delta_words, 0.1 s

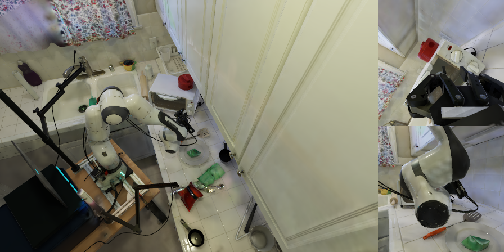R -36 1136 964, 23 1 97, 53 84 -13, 40. Camera 1290, 0 81 59, 100 0 0

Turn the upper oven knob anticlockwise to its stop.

R right 18 down 10 away 1 tipaway 1 tipleft 2 open 1
